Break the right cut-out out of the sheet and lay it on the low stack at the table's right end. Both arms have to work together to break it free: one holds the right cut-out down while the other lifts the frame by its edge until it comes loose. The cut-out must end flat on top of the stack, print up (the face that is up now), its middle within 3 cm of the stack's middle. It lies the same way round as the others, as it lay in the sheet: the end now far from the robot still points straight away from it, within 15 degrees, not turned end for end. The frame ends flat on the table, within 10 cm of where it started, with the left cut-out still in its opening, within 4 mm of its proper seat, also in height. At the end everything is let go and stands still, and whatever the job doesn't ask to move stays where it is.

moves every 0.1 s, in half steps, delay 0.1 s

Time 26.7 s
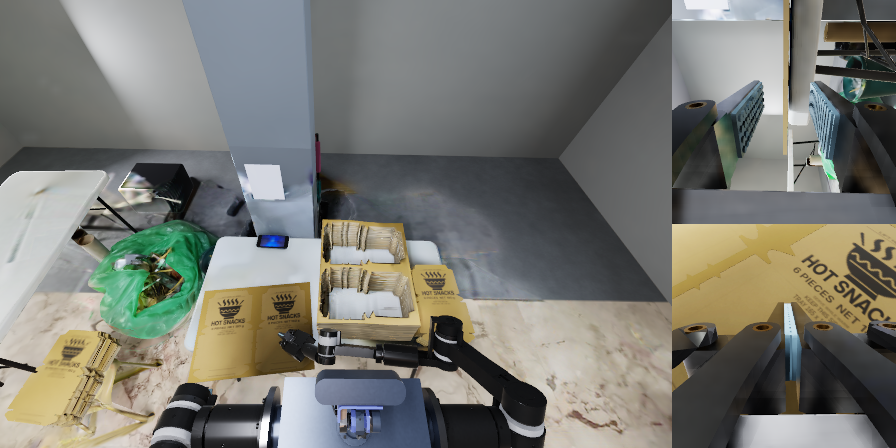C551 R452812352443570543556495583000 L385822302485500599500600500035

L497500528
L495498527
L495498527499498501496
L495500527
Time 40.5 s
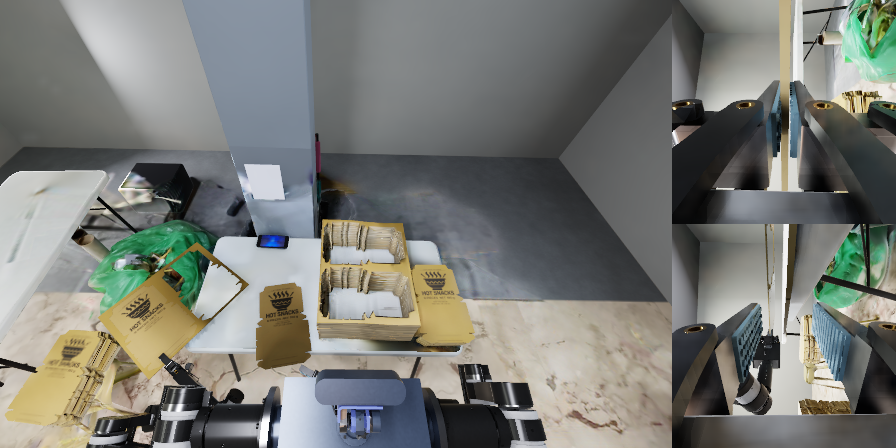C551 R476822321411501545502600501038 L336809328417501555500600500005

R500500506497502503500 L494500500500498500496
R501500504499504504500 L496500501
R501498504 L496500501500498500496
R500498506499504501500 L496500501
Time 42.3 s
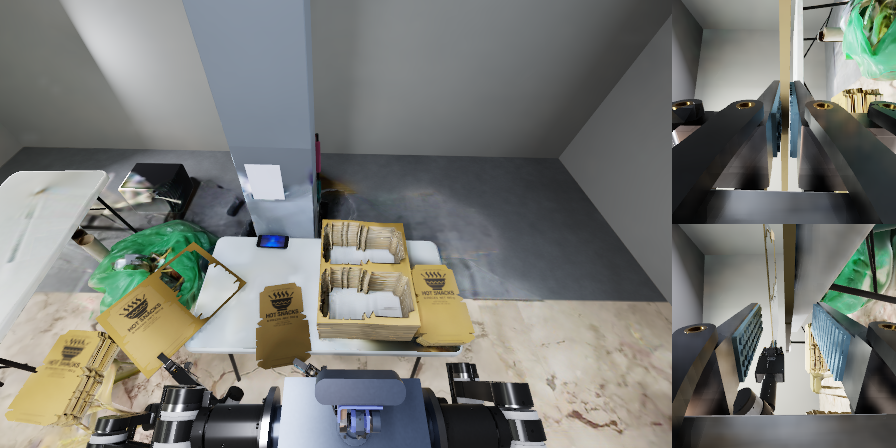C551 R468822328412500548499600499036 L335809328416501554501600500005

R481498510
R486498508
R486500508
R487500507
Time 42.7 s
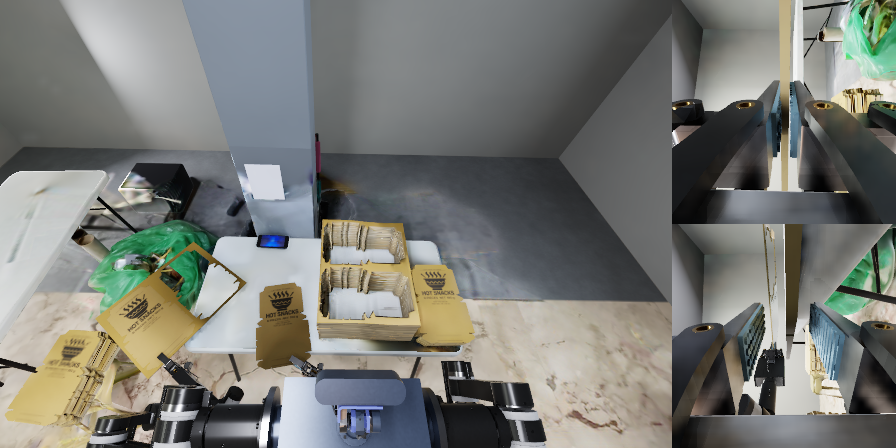C551 R464822330412500548499600499034 L335809328416501554501600500005

R489498505
R493498504500500500466
R497498500500500500466
R500500500500500500478
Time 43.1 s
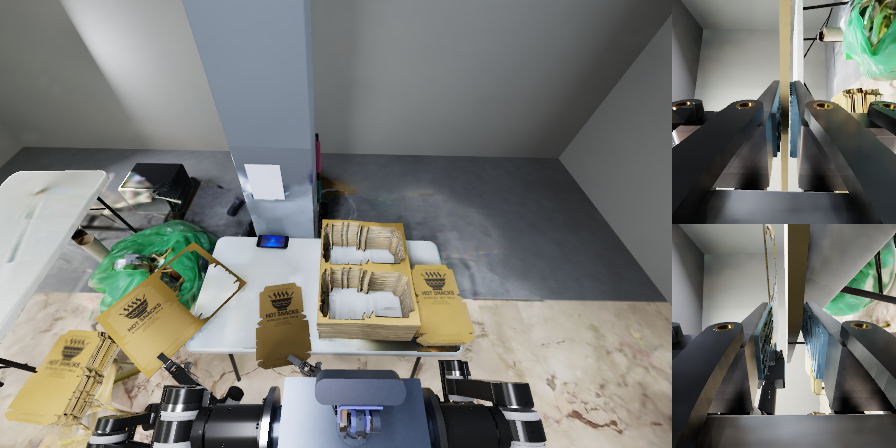C551 R463822331412500548499600499013 L335809328416501554501600500005

hold
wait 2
R497488500
R497476500
R497474500
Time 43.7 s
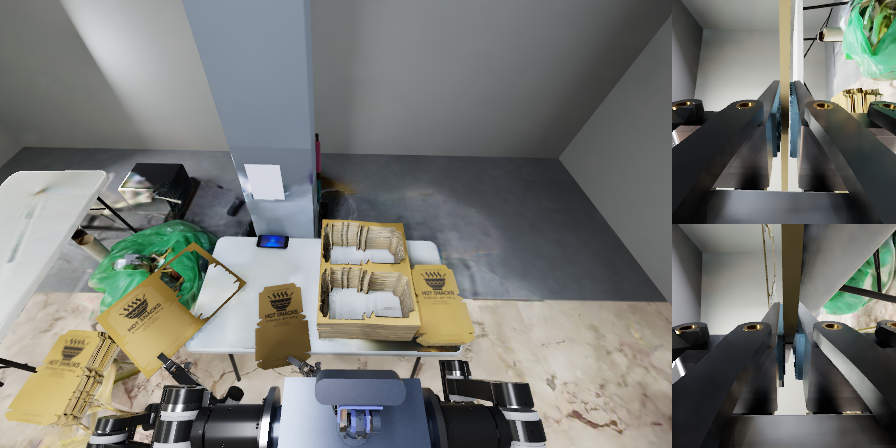C551 R462821330412500547499600498004 L335809328416501554501600500005

R499474501
R499474501
R499484501
R501496501
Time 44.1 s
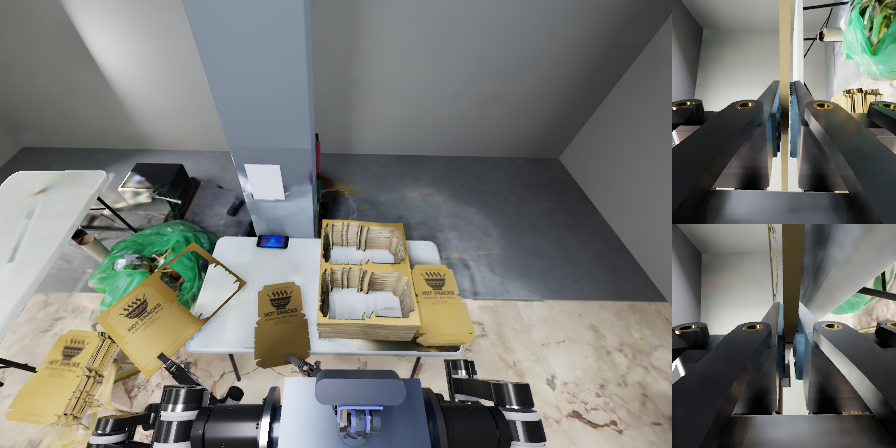C551 R462816330412501547500600498004 L335809328416501554501600500005

hold
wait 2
R499494499
R501482496503496503496
R507468490504492504496
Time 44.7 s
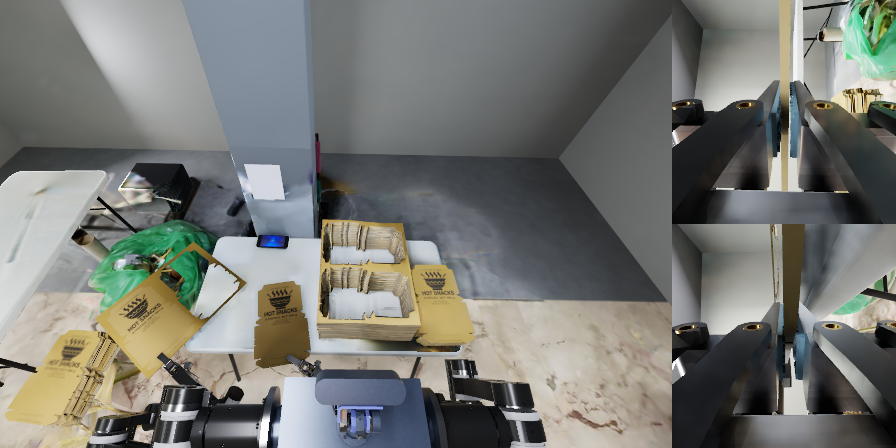C551 R462815330412500547499600498004 L335809328416501554501600500005

R512450486507488504496
R519442482506486506496
R523430475507484504496
R526420469510482504496
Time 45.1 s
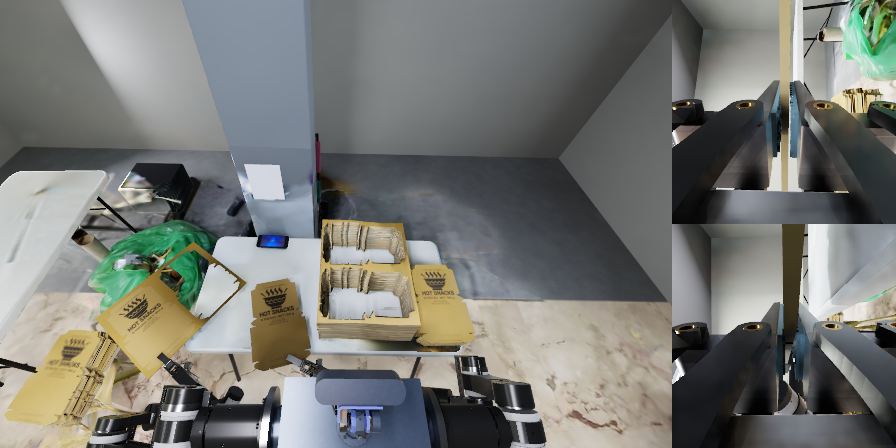C551 R465801326407494537494600501004 L335809328416501554501600500005

R530410465510482504496
R534410461511484503496
R537406455511484503496
R537412455511484503496
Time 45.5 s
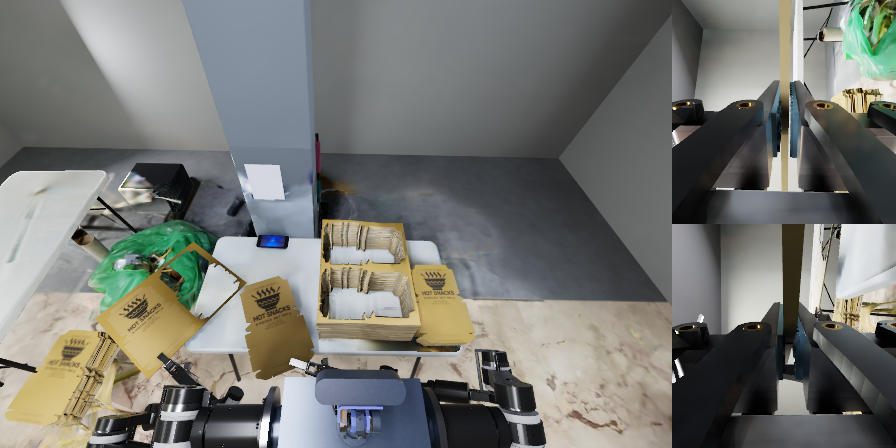C551 R470783318404489525490599506004 L335809328416501554501600500005

R533418457511486503496
R530428459510488502496
R526442466508490500496
R519458476507494499496
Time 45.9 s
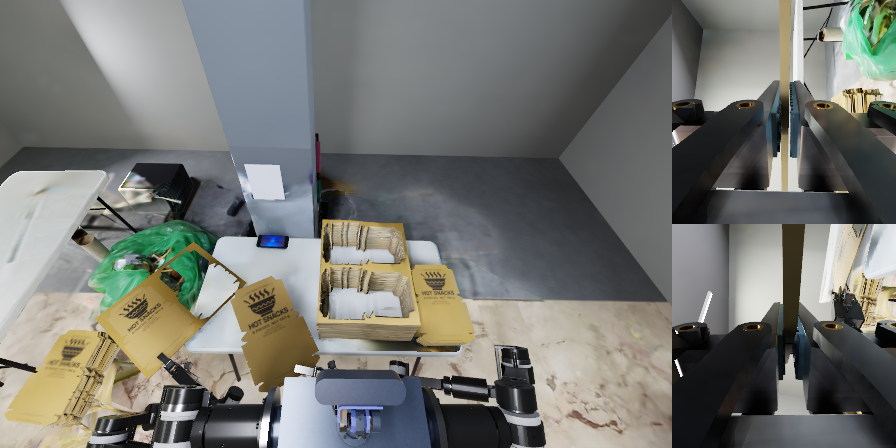C551 R477766309402485514487598512004 L335809328416501554501600500005

R510476485
R504492493
hold
hold
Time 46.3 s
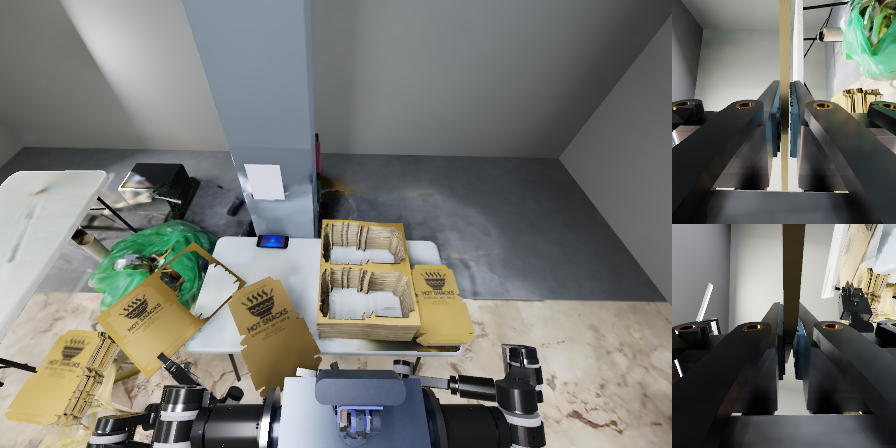C551 R479761306402485512487598514004 L335809328416501554501600500005

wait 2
R507500504
R527504516
R555510530499504501496
R581514544499508504496
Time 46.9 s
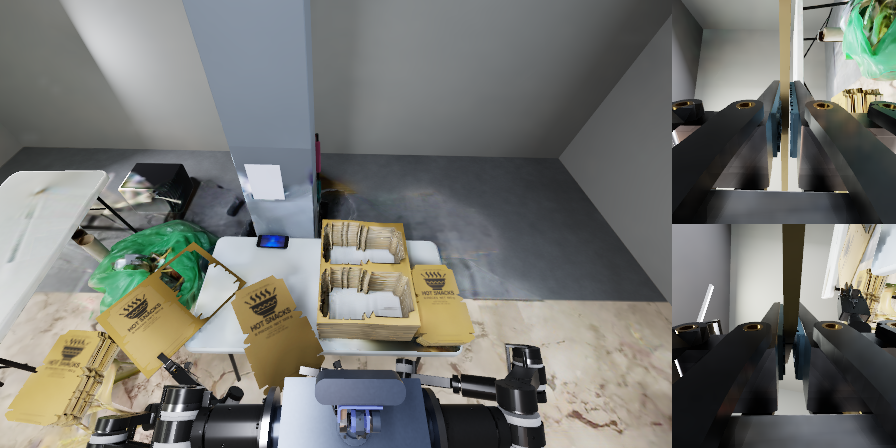C551 R483762308402485513487598514004 L335809328416501554501600500005

R603512551499510504496
R619506554497510503496
R632500556497510503496
R636490551501510504496
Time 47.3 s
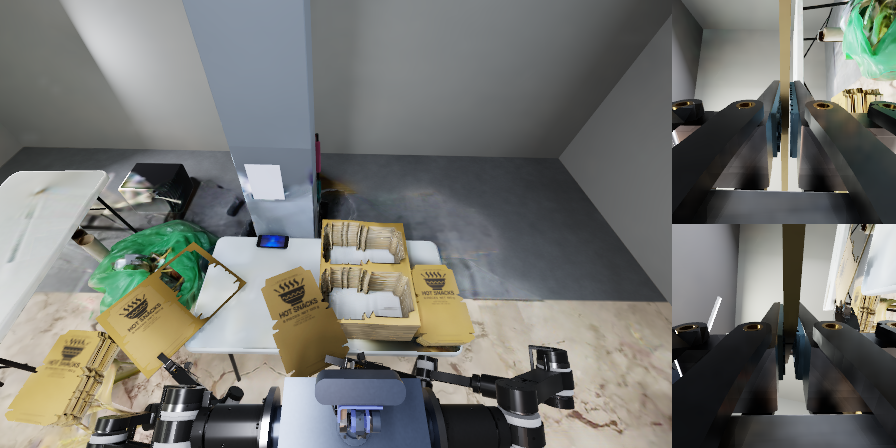C551 R509763320404482520484598513004 L335809328416501554501600500005

R638482544501510504496
R632472536501510504496
R621468527503508503496
R604462518503506503496
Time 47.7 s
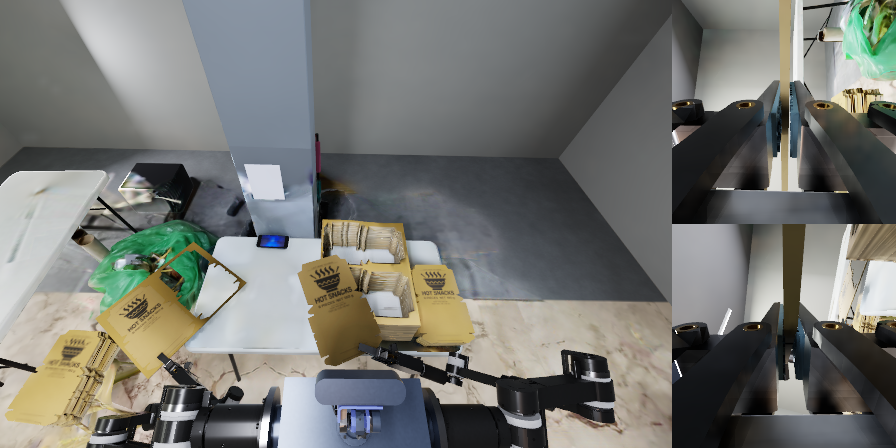C551 R534757327406478525481597515004 L335809328416501554501600500005

R585468512504506501496
R562474507
R538486505
R514496503
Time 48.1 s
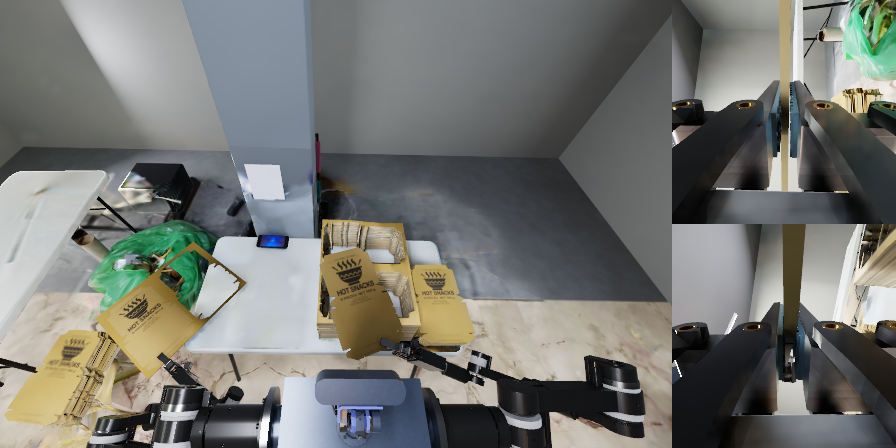C551 R550751329407476528480596517004 L335809328416501554501600500005

hold
hold
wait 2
R534512515497506500496
R624544550486520497496
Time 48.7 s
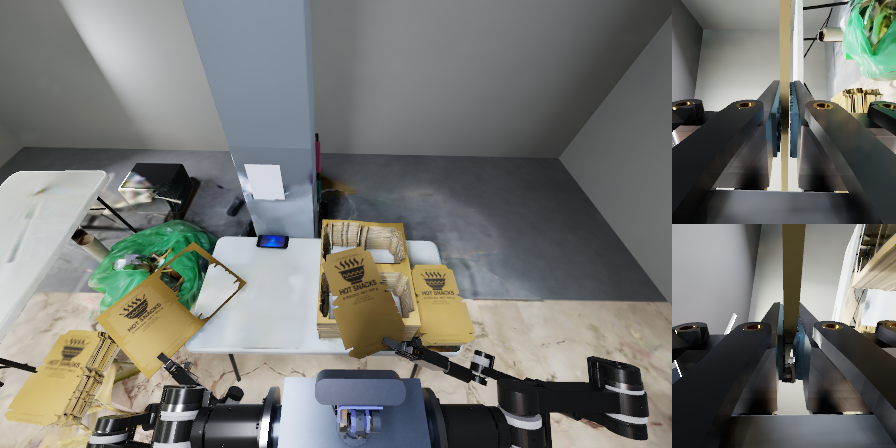C551 R552750329407475528480596518004 L335809328416501554501600500005

R729566575475536494496
R805556569478544488496
R819516538485542484496
R771478509493534484496
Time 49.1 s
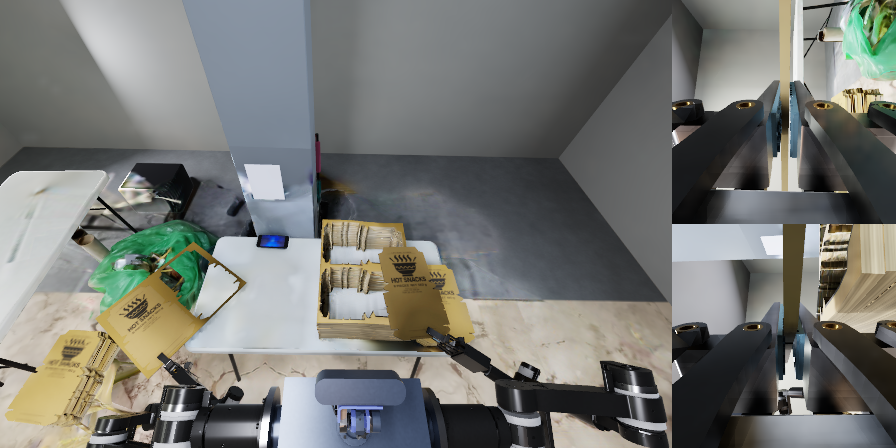C551 R603760343417486554488599507004 L335809328416501554501600500005

R671470495499520487496
R565486495499508493496
R511498497
hold
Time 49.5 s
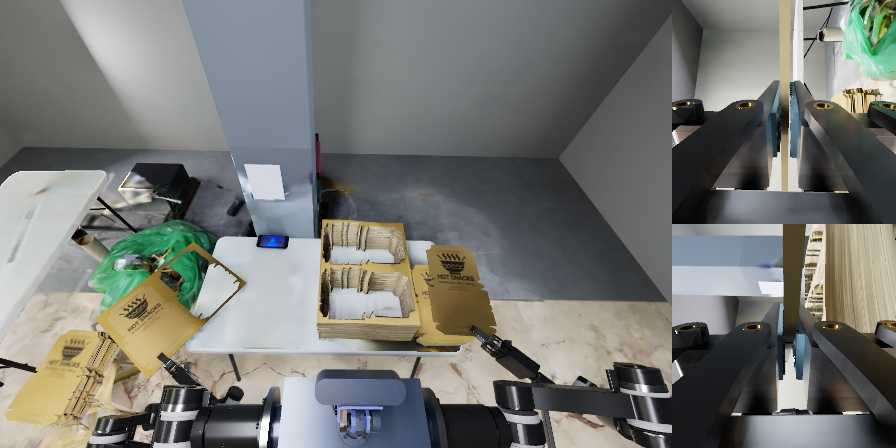C551 R633756343424493565496600506004 L335809328416501554501600500005

hold
hold
R504508501
R514532503500498500496
R523560500497496500496
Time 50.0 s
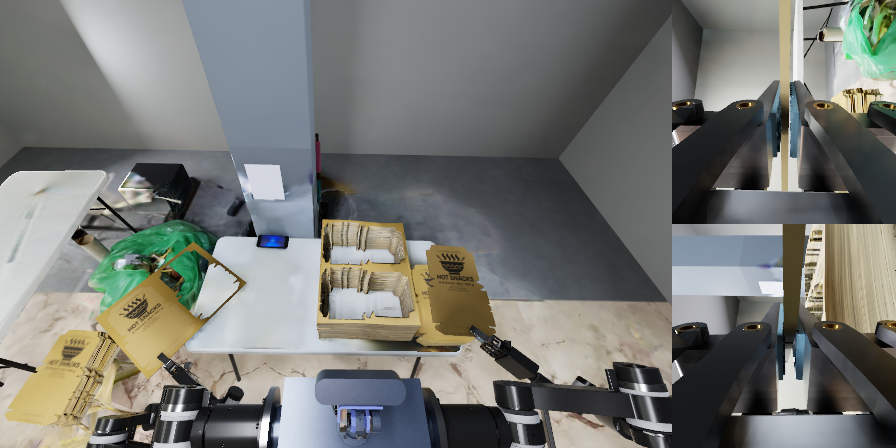C551 R634759343424493564496600506004 L335809328416501554501600500005

R527582499494496497496
R525598498494496497496
R518606496493494498496
R510604493493494498496
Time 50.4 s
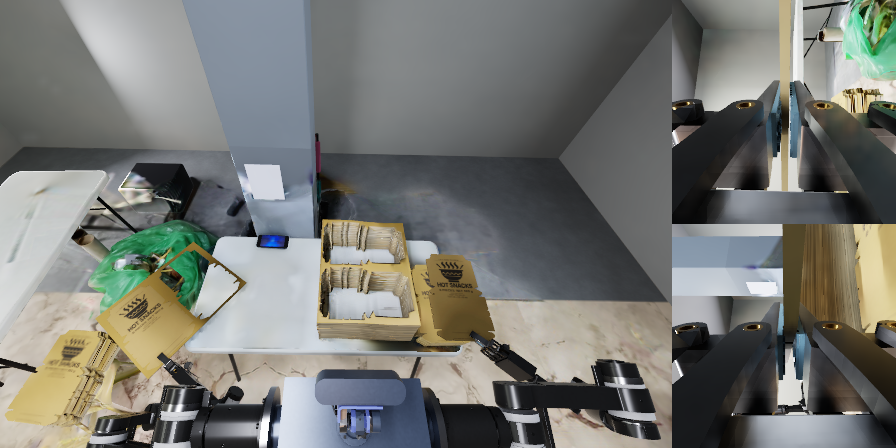C551 R641778343422497562498600502004 L335809328416501554501600500005

R503592492496496499496
R499574493496496499496
R497546494
R497516497
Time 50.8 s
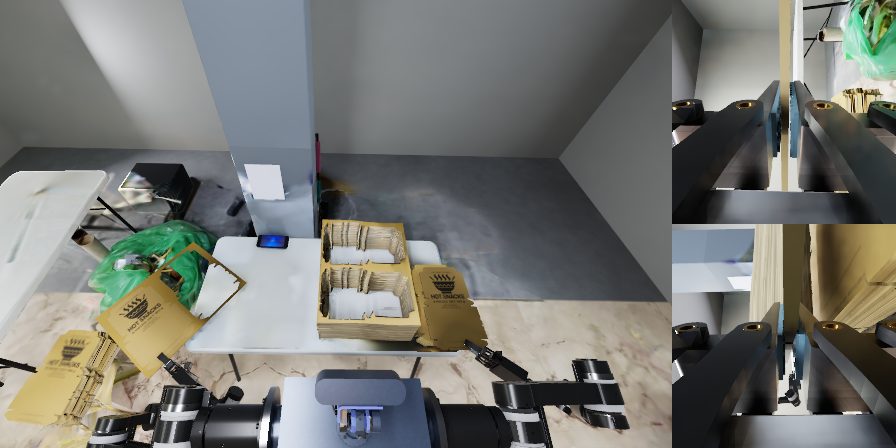C551 R641794341420500560499600498004 L335809328416501554501600500005

hold
hold
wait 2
R499504499 L507502502500508500496
R496506499 L515504504500520500496
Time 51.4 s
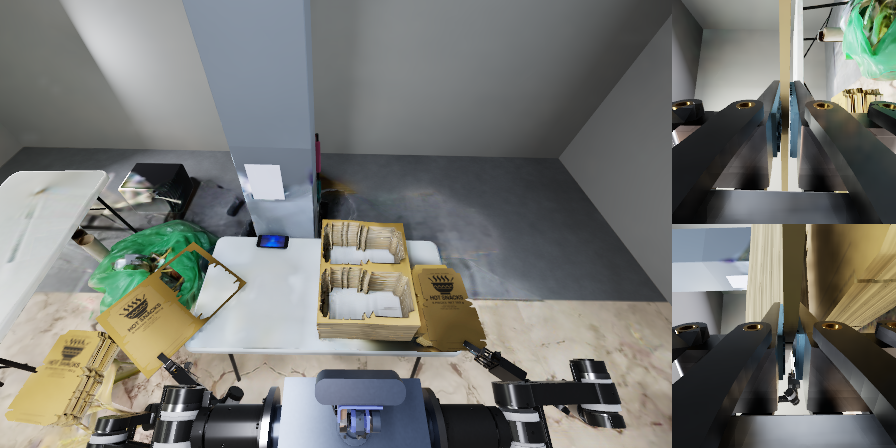C551 R641795341420500560499600498004 L335809328417500555501600500005

R493506498 L518504504500524500496
R494506497 L520504503500524500496
R494506497 L518504504500526500496
R494508500 L517504503499526501496
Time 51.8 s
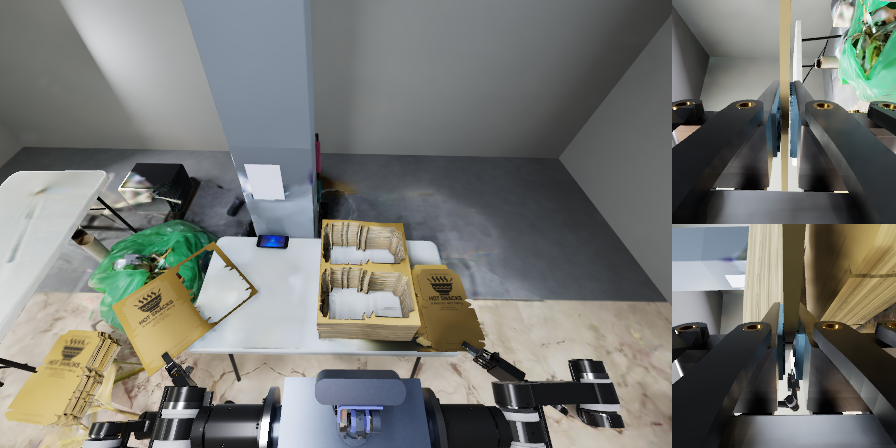C551 R640796340420500560499600498004 L339810329427500569501600501005

R496508499 L517504503499526501496
R494506497 L518504504499524499495
R496506499 L518504504500524500496
R496508499 L518504504499526501496
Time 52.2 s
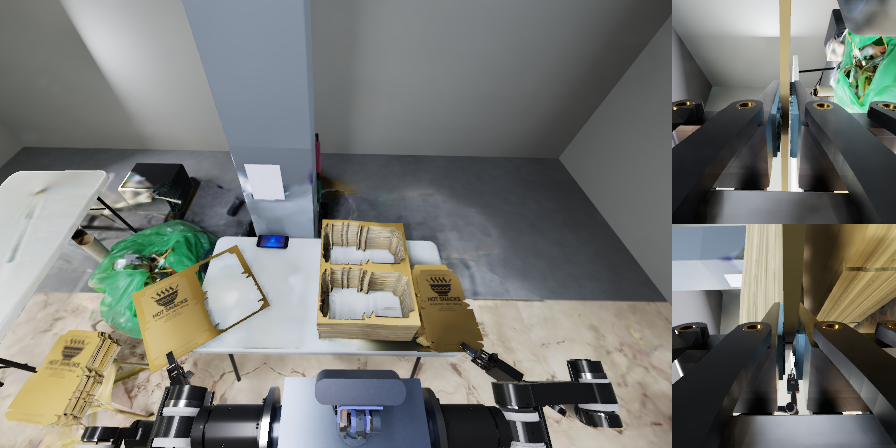C551 R638797340420500560499600498004 L343810330442500581501600500005

R496508499 L520504503499524501496
R496508499 L518502502500524500496
R497508500 L518504504500526500496
R497508500 L518504504499526501496
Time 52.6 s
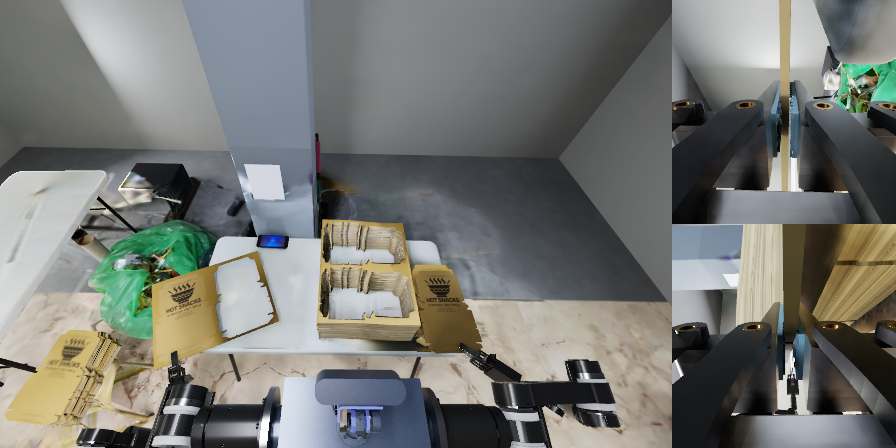C551 R638799340420500560499600498004 L347811331458500591501600500005

R496508499500500503496 L520504503499524501496
R496508499 L518504502500524500496
R497508500 L518504504500524500496
R500508500 L518506504499524501496
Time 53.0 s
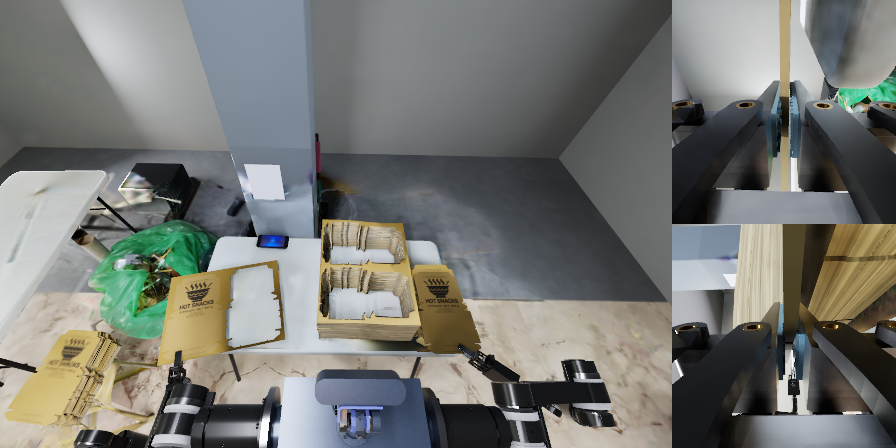C551 R637801340420499560498600498004 L352812332478500598500600500005

R500506500 L513516502500516500495
R500504500 L506524500500508500496
R500504500 L503528500
L504528501500504500496
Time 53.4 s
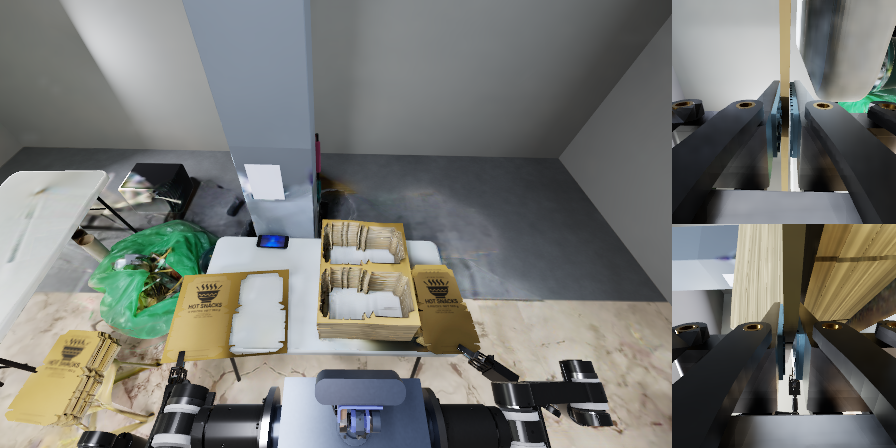C551 R637802340420499560498600498004 L353815333486500599500600499005

R499502501 L506528500
R500502500 L503520500500504500496
R500506500 L503512500
R500508500 L503510500
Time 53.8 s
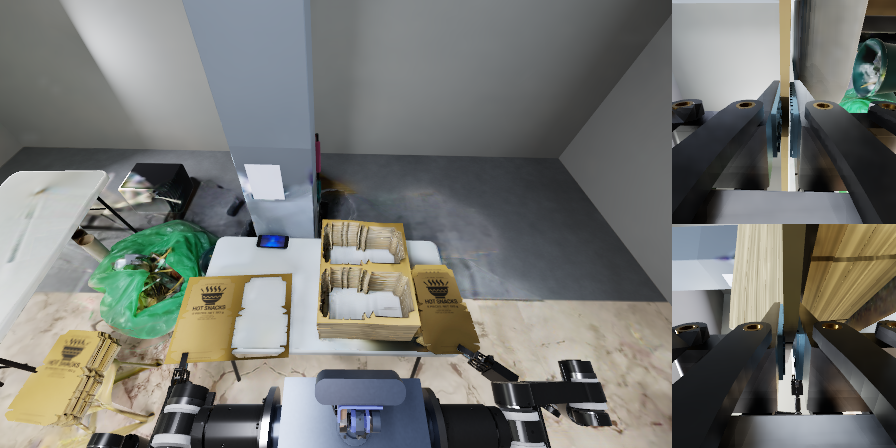C551 R637803340420499560498600498004 L354820333489500599500600499005

R499510501 L499510499
R500510500 L500510500
R500504500500500500520 L500506500500500500522
R500502500500500500520 L500502500500500500522
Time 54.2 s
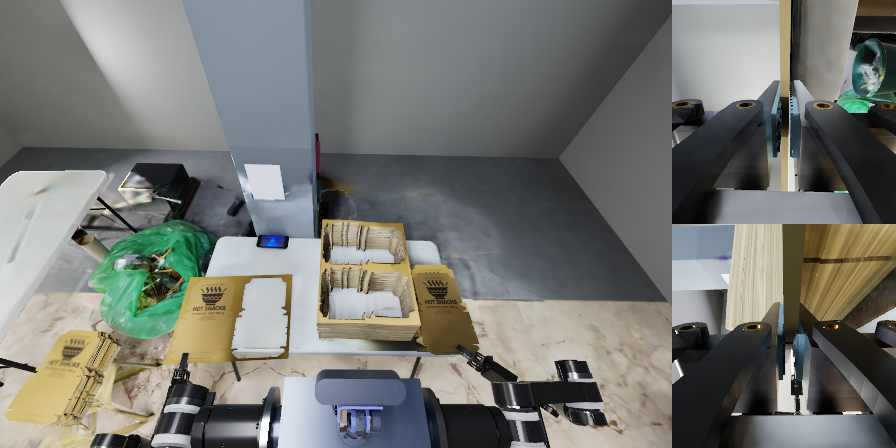C551 R637805340420499560498600499006 L354822333490500599501600500006

R500500500500500500518 L500500500499498501519
L500502500499498501505
hold
hold
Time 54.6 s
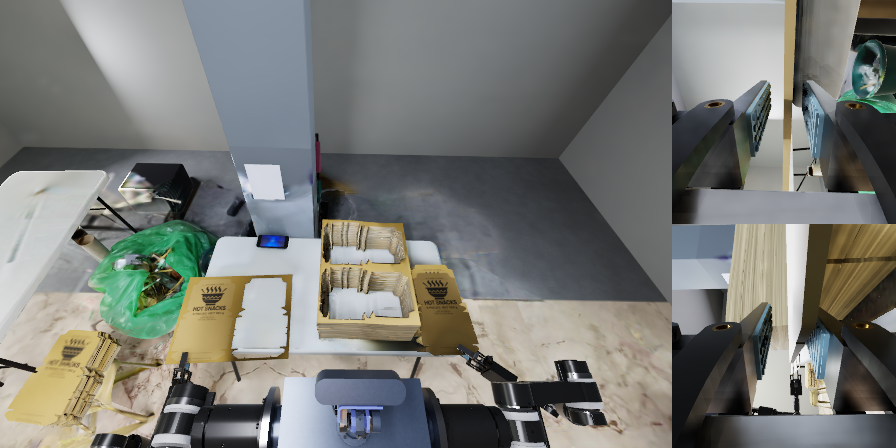C551 R637805340420499560498600499023 L354822333489500599501600500024

hold
R494500491 L502500487
R492500483 L502500476
R492502480 L502500473
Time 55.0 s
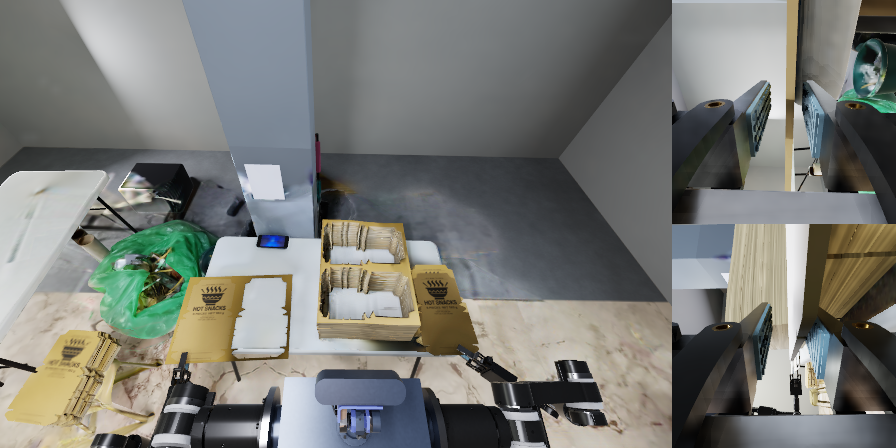C551 R636805338420499560499600499023 L354821332489500599500600500024

R492502480 L503500472
R492500480 L503500472
R490500479 L502502473
R493500487 L502502482
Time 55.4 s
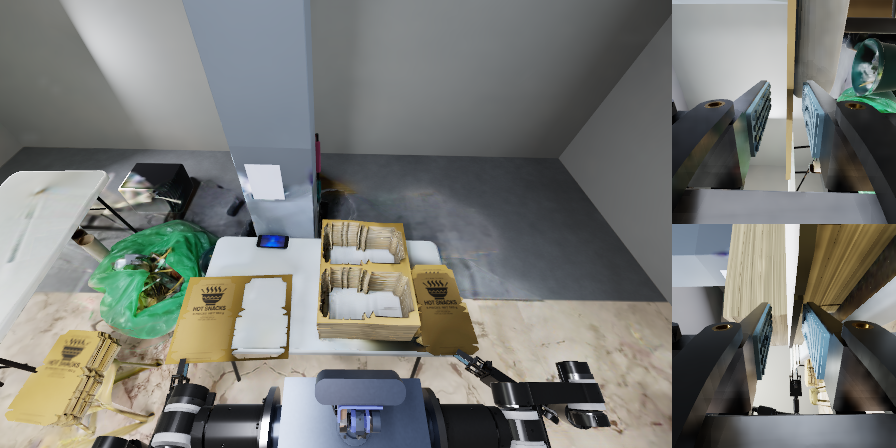C551 R634805334420499560499600499023 L355821326489500599500600500024

R493500487 L504500482
R492500483 L503500475
R490500479 L503500472
R490502479 L503500472
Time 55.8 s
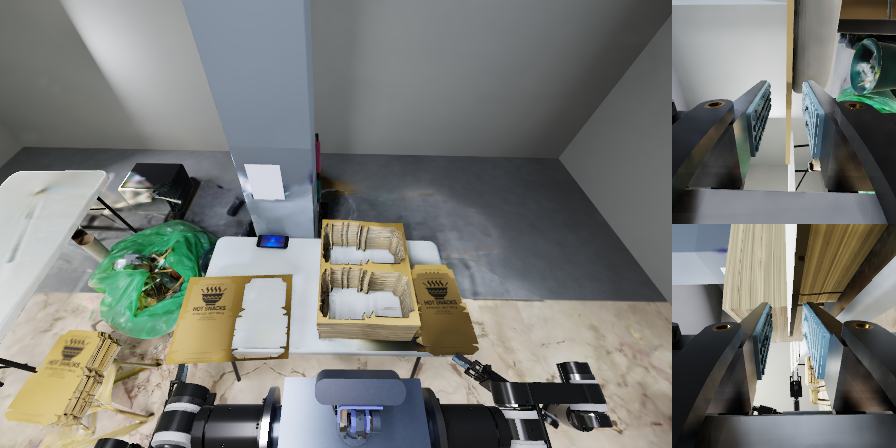C551 R633805331420499560499600499023 L355822321489500599500600500024

R490502479 L503500472
R492500480 L502500473
R495500486 L502500482
R499500496499500501477 L502502493500500500525
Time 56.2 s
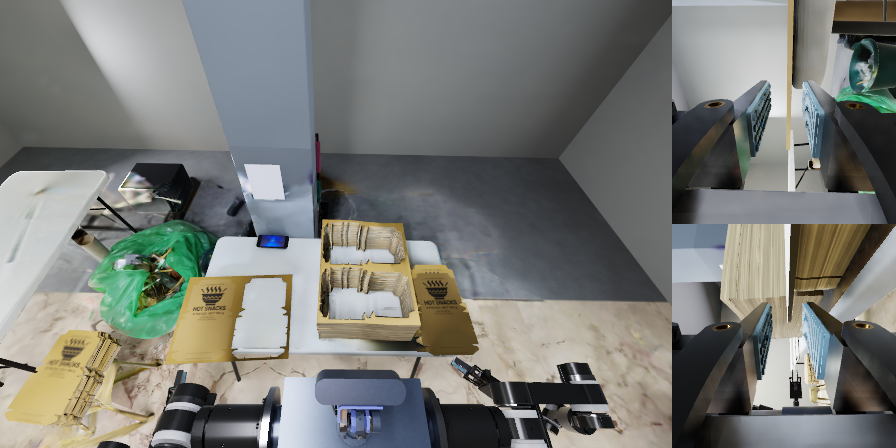C551 R631805327420500560499600499023 L356821316489500599500600500024

R500500500500502500477 L501500499500500500525
R500500500500502500487 L500500500500500500518
L500500500501500501505
hold
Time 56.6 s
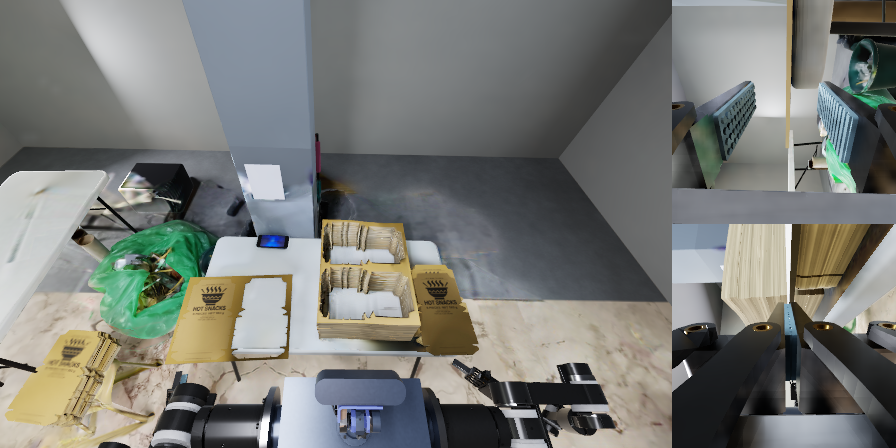C551 R631805326420499560498600499000 L356822315489500599500600500047

hold
hold
R500500511
R500500523
R498500527
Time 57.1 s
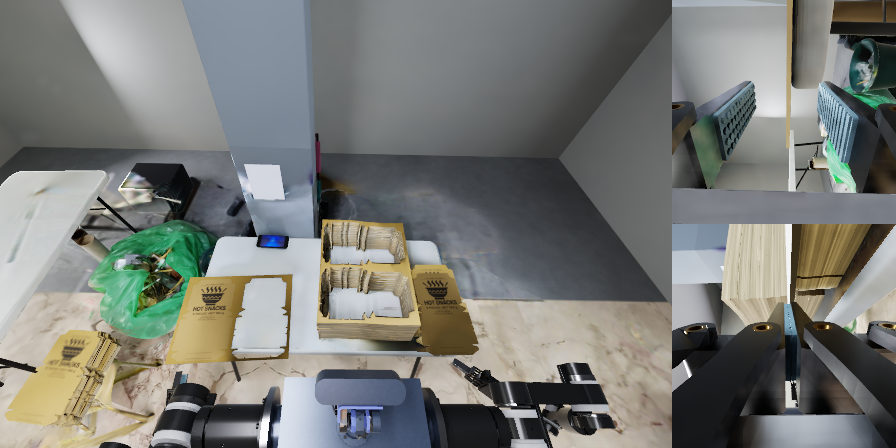C551 R631805328420499561498600499000 L356822315489499599500600501047

R500500525
R501498524
R498500521
R498500518
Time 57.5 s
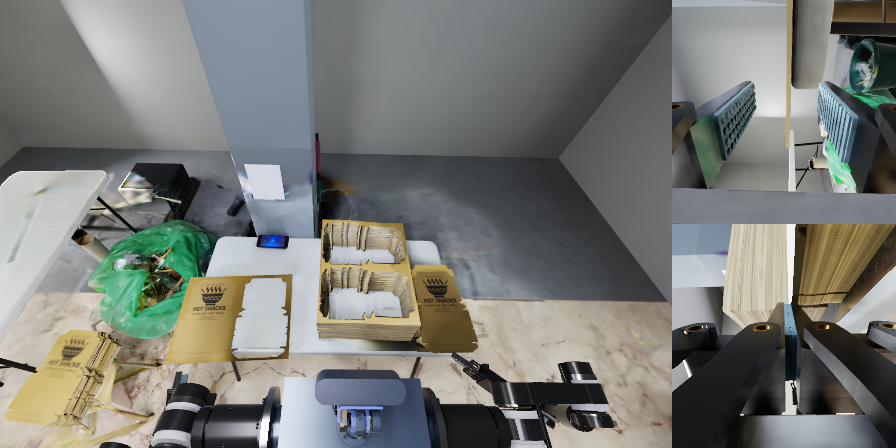C551 R631804333421499561498600499000 L356822315489499599500600501047

R500500517
R500500517
R498500513
R498500510
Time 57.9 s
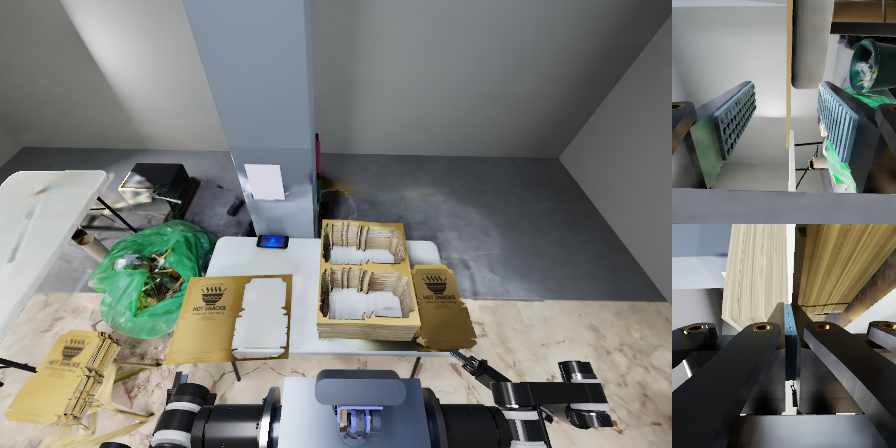C551 R630804336421499561498600499000 L356822315489499599500600501047

R500500508
R500500508
R498500510
R500500508
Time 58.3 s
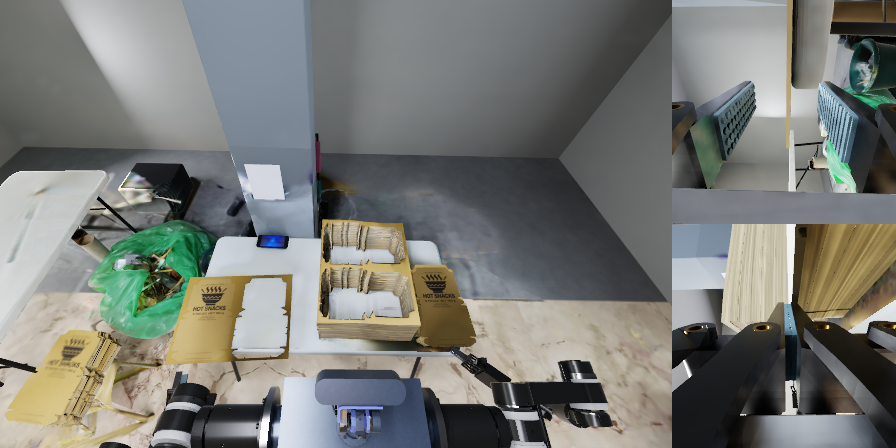C551 R630804338421499561498600499000 L356822315489499599500600501047

R500500508
R500500508
R500500506
R500500506
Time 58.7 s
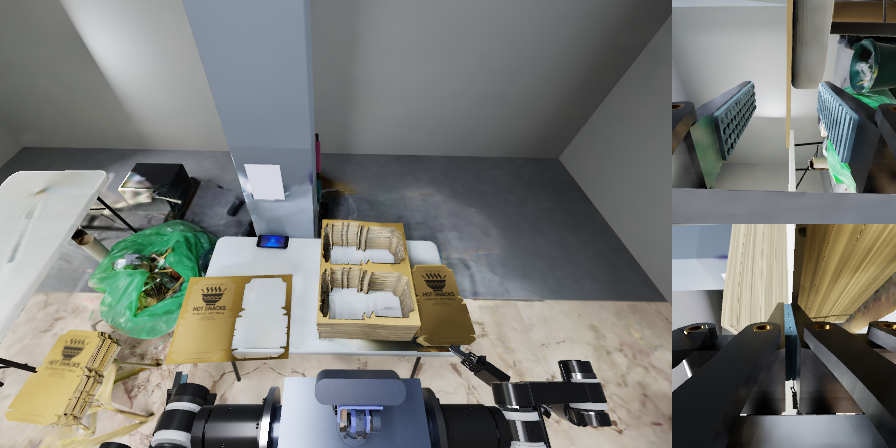C551 R630804340421499561498600499000 L356822315489499599500600501047

R500500506
R499500504
R499500504
R500500506
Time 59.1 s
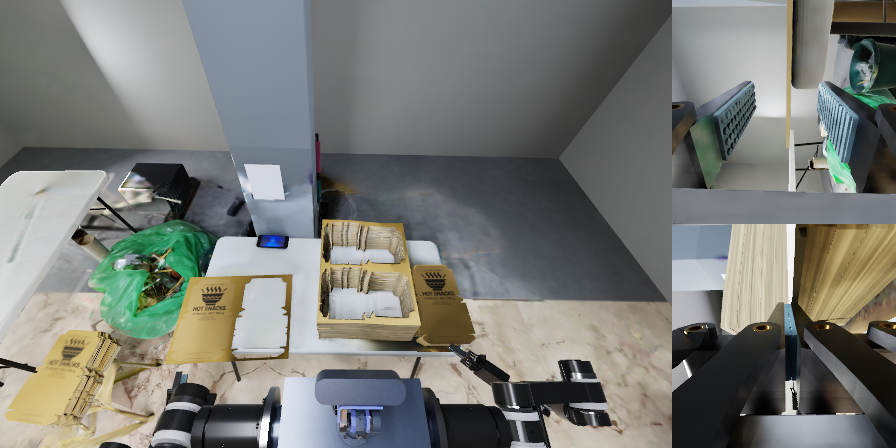C551 R630804341421499561498600499000 L356822315489499599500600501047

R501500504
R500500503
R499500504
R500500506
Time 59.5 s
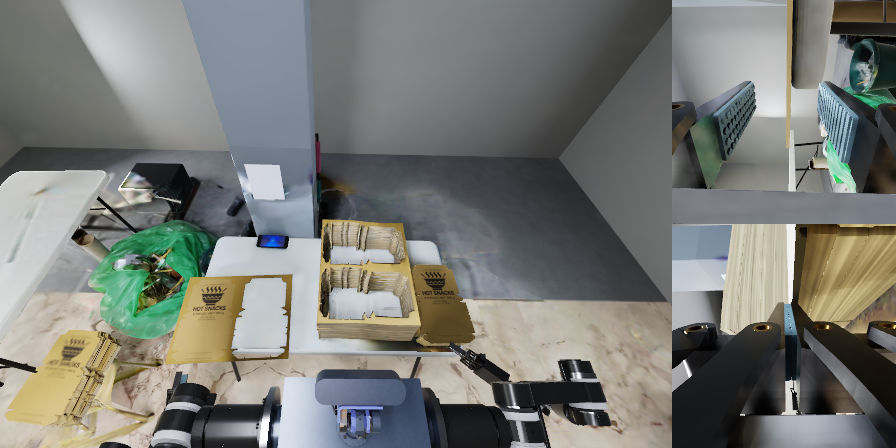C551 R630804342421499561498600499000 L356822315489499599500600501047

R500500506
R500500506
hold
hold
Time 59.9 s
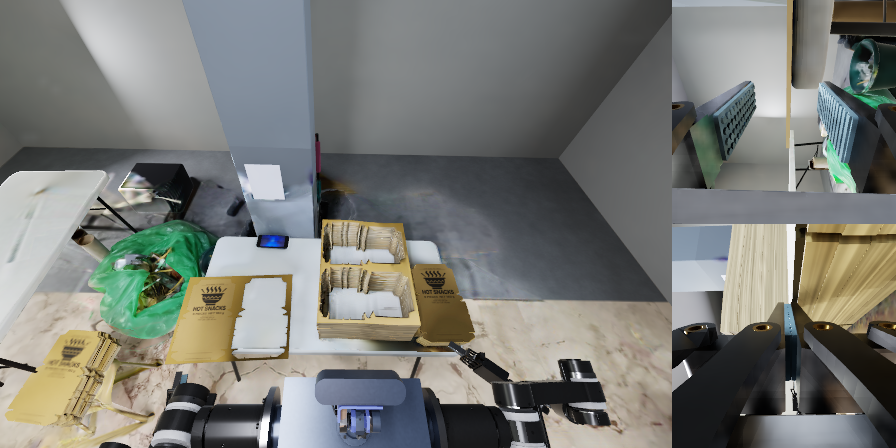C551 R630804343421499561498600499000 L356822315489499599500600501047

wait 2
R500490492500500500525
R502482484500498500525
R504478485500500500522
R504478482499500499505
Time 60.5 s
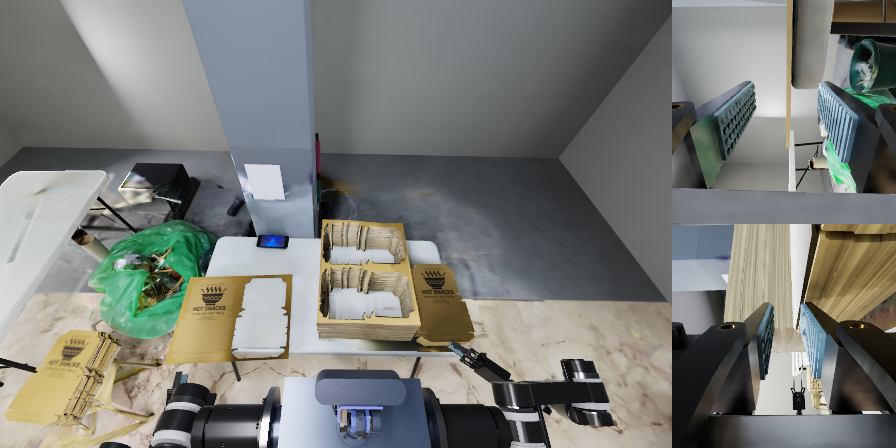C551 R631802341420499560498600499024 L356822315489499599500600501047

R503482483
R504480490501500499525
R504476493500500500525
R504474493500500500518
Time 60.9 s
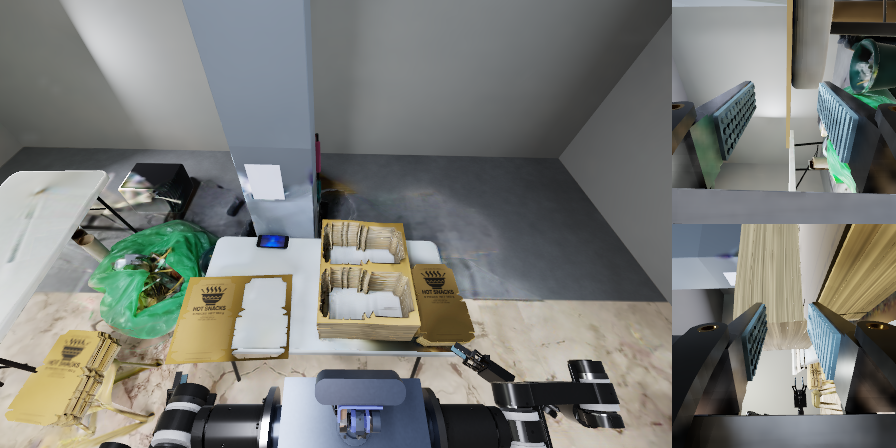C551 R631798339420500560499600499039 L356822315489499599500600501047

R504474493
R504474493
R503486494
R501496499
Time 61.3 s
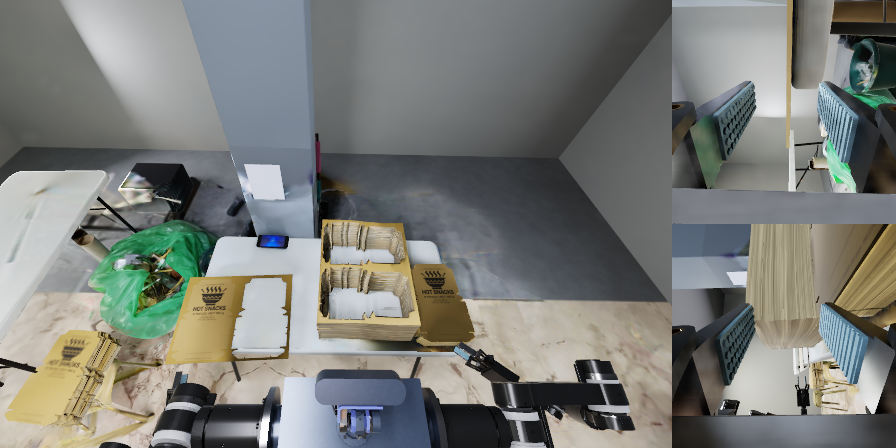C551 R632793337420500560499600499049 L356822315489499599500600501047

hold
hold
hold
hold
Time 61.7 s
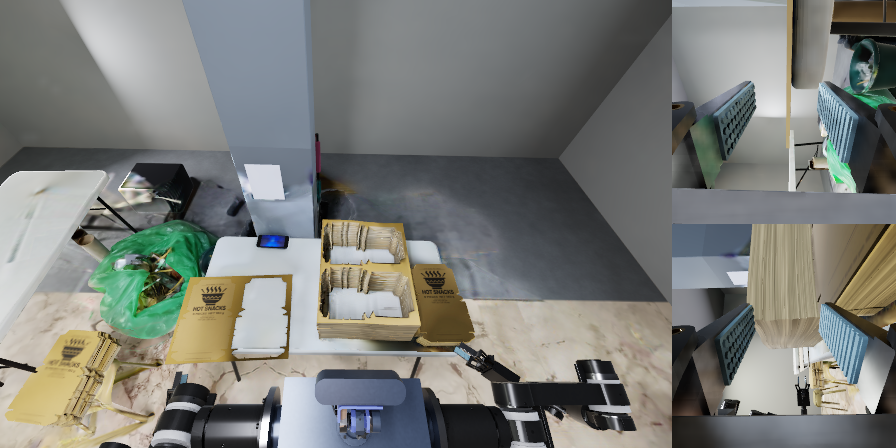C551 R632792337420500560499600499049 L356822315489499599500600501047

hold
hold
hold
hold
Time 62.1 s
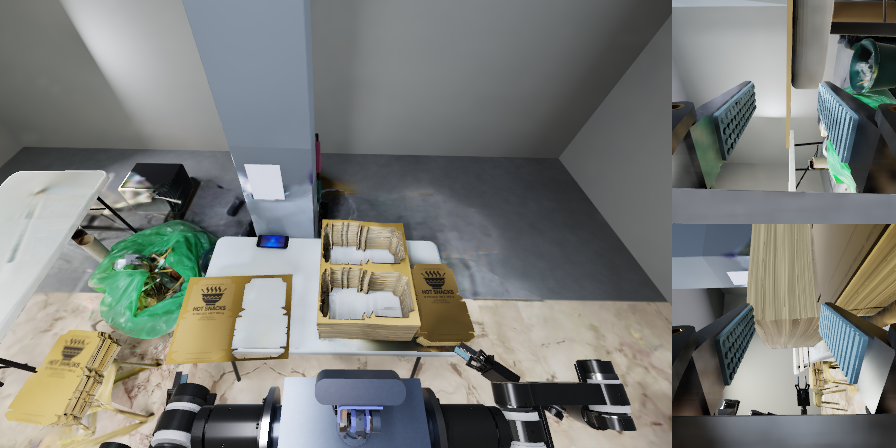C551 R632792337420500560499600499049 L356822315489499599500600501047

hold
hold
hold
hold
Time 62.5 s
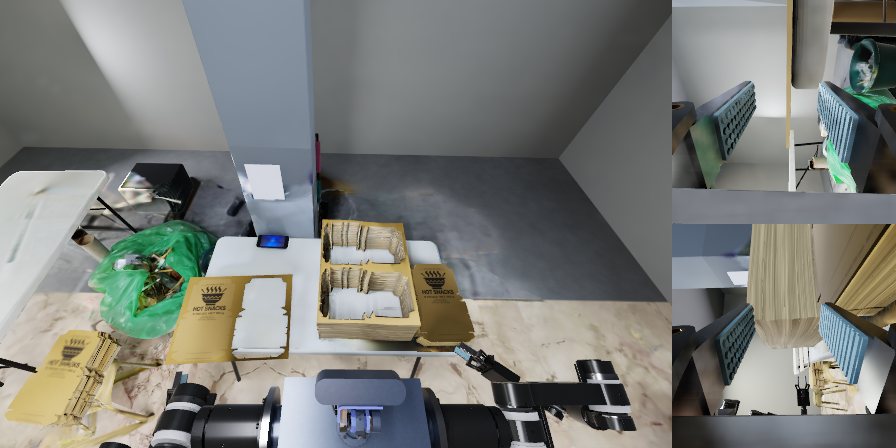C551 R632792337420500560499600499049 L356822315489499599500600501047

hold
hold
hold
hold
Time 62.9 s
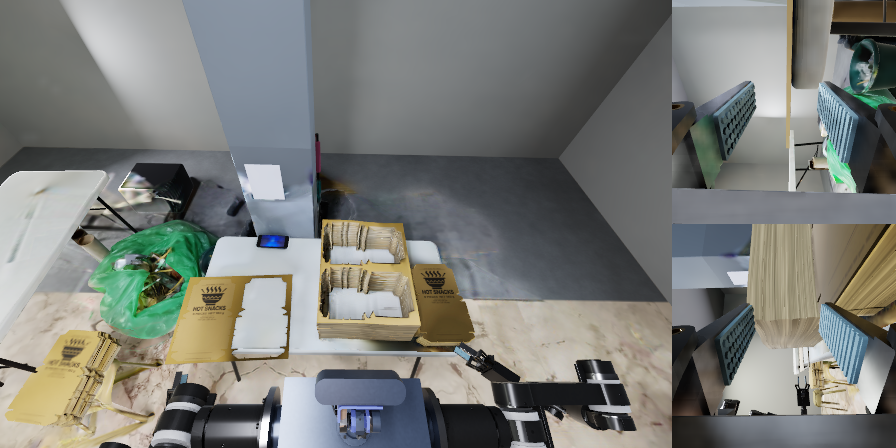C551 R632792337420500560499600499049 L356822315489499599500600501047

done
